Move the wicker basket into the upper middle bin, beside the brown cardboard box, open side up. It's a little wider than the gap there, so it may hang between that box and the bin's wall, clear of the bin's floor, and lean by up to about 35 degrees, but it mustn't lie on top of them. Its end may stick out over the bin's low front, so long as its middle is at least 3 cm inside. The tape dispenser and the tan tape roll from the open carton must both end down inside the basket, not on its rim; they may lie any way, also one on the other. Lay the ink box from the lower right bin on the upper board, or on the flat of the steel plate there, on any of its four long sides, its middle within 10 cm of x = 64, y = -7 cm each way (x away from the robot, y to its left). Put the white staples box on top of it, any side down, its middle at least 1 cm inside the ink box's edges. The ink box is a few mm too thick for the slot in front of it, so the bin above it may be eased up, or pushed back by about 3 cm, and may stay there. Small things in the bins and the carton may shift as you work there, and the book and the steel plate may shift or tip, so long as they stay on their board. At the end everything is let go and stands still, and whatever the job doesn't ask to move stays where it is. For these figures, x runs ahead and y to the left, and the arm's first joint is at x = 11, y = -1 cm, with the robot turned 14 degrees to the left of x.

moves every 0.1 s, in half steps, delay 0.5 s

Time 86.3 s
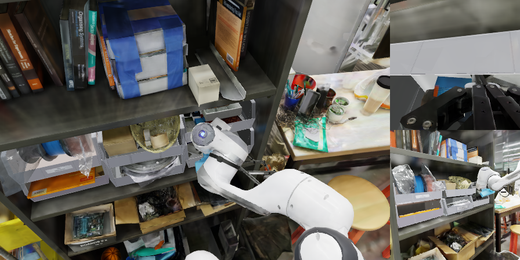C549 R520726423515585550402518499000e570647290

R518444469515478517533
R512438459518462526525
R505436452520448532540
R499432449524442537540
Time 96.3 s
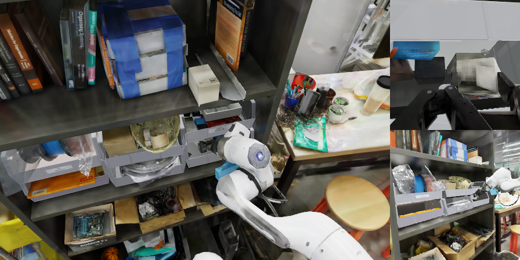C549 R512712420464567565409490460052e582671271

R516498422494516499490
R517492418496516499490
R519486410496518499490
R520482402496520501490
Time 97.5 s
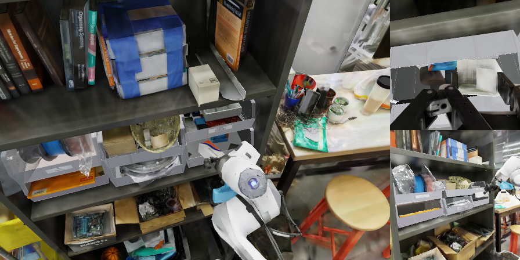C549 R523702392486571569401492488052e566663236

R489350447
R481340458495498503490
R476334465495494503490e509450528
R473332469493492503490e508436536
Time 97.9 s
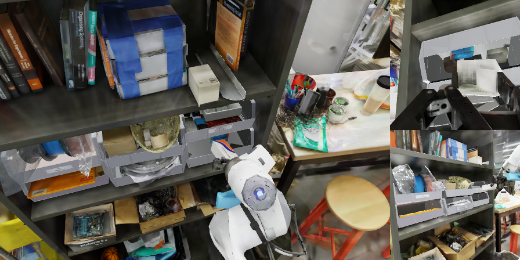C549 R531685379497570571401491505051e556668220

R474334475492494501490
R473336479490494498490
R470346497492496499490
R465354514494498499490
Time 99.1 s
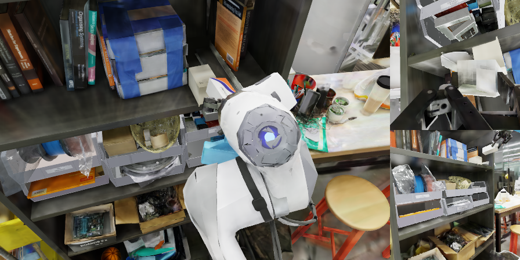C549 R522613371500562579402486511051e549647228

R496504552
R503500529
R508498514
R509498508
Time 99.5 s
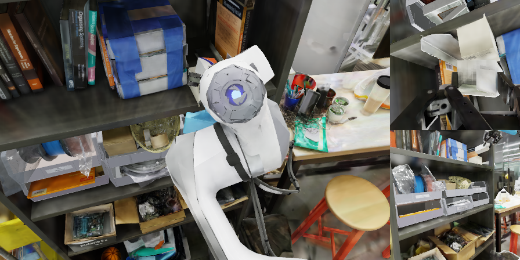C549 R515609383501561579402485513051e545637236

R507502505
R505504505
R502504502
hold
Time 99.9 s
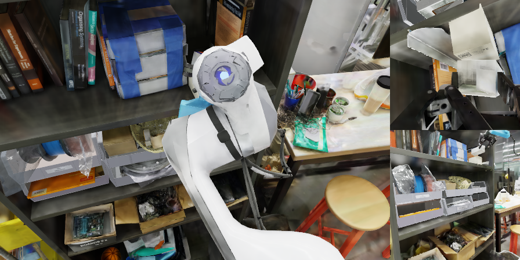C549 R512611393501562579402485513051e544631242

hold
R501502496
R503502496
R503502496
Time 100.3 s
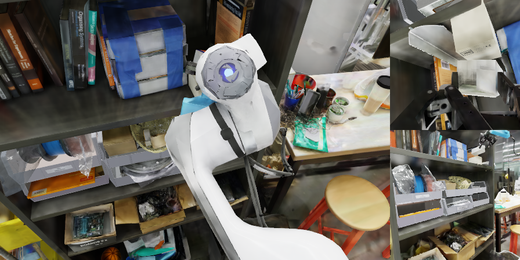C549 R513610394501562579402484513051e544631243

R503502496
R501502496
hold
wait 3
R495510507505498497490
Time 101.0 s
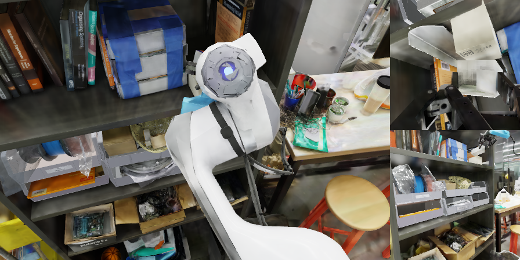C549 R513611394501562578402485513051e544631244

R493520517507496493490
R487532528510496492490
R481540537512494490490
R484542534511494494490
R487538528509496496490
R492534519508498499490
R495528513508498503490
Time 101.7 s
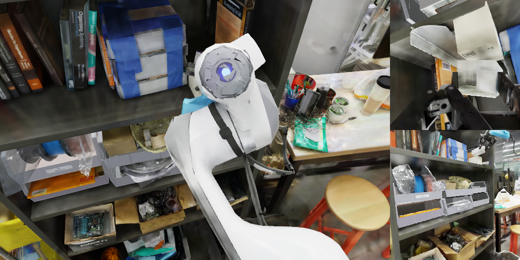C549 R513612394502562578402488513051e544631244

R498520510507500505490
R499514506507500505490
R500512502505502505490
R500512502505502505490
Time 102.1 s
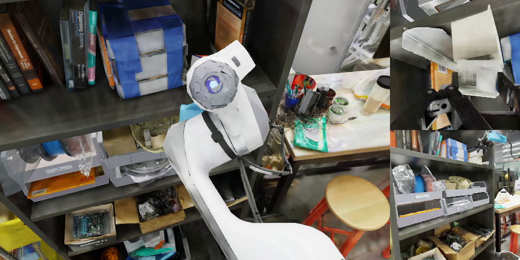C549 R511617398504560580401493510051e544631244

R500512502505502505490
R500512502505502505490
R502510500503502505490
R502510498
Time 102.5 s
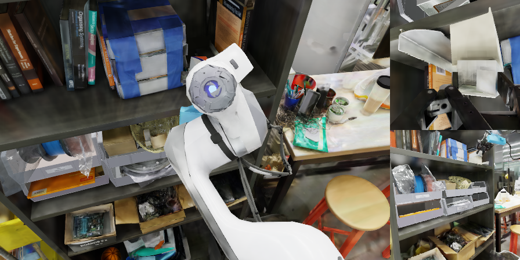C549 R511618399503559580401493509051e545631244

R502506498
R502504498
hold
hold
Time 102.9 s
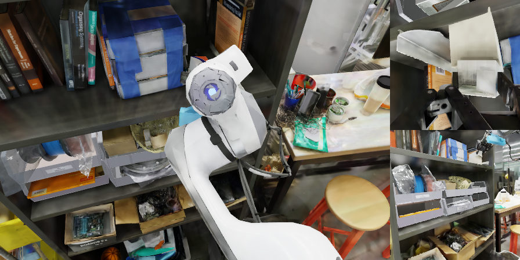C549 R510619400503558581401492509051e544631244

hold
R502500500500500500521
R502500500500500500521
R502500500500500500521
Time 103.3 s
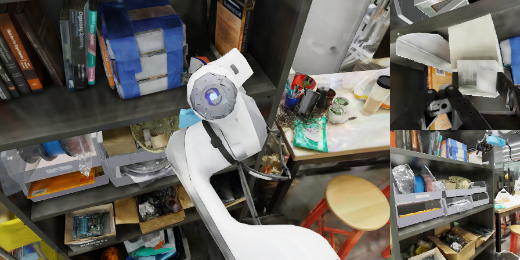C549 R511620400502557582401491509051e544631243

R500500500500500498515
R498490487500500498506
R497480473
R498468455
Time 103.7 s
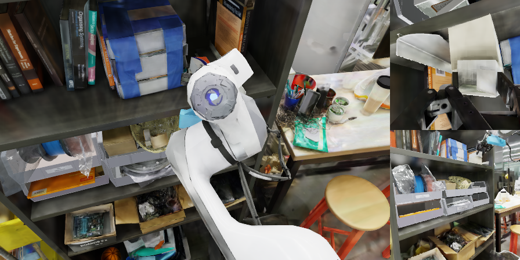C549 R511620400502557582401491509054e544631243

R499460437
R507454420
R511450406
R514450401
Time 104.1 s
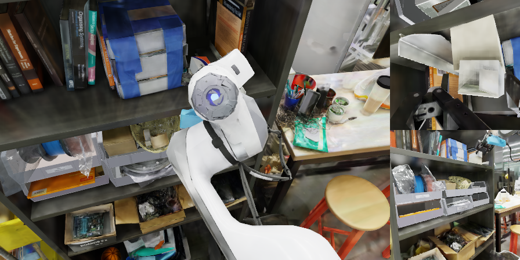C549 R511620399503557582401491510072e544632242

R514452401496496501500
R511462417494496501500
R506472432494494499500
R500484457494494499500
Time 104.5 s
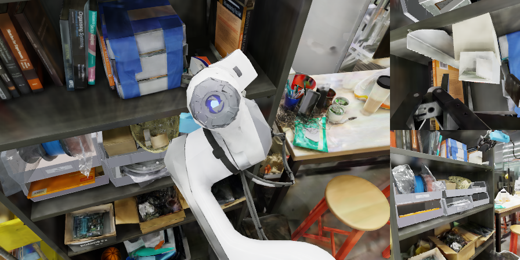C549 R512614392504556583401491511072e546635239

R494492477492494497500
R492498488492494497500
R491500492492496497500
R491498492492496499500
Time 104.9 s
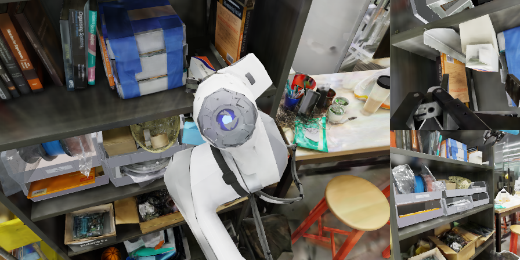C549 R515607379504555583401490512072e547641233

R491498492492496499500
R493496495494496499500
R496494499
R500496502
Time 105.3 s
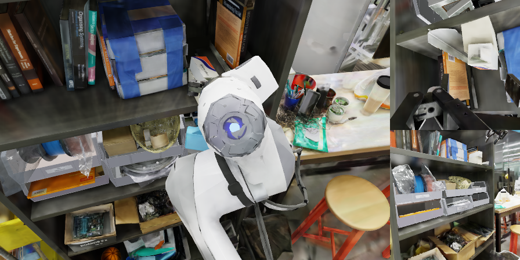C549 R516606376504555583401490511072e548643231

R501498504
hold
hold
hold
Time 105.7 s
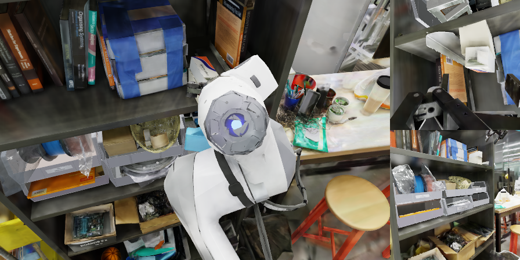C549 R515606374502557582401490509072e548643231

hold
hold
hold
hold
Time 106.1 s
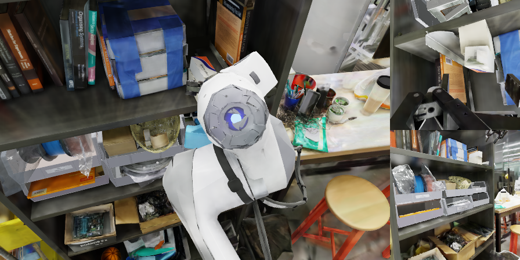C549 R515606375502558582401491509072e547642232

hold
hold
hold
hold
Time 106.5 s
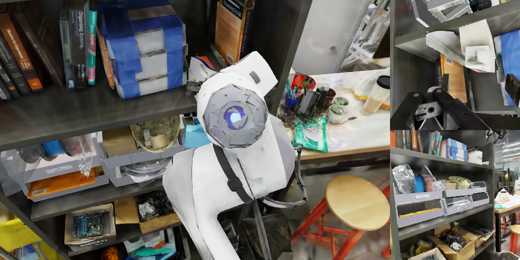C549 R515606375502558582401491510072e547641232

hold
hold
hold
hold
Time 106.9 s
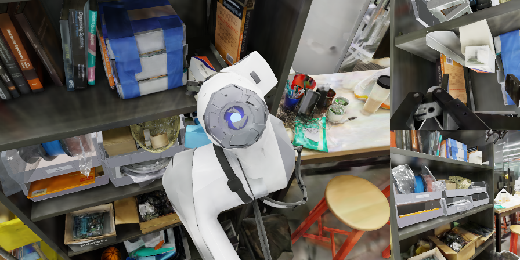C549 R515606375502558582401491510072e547642232

done
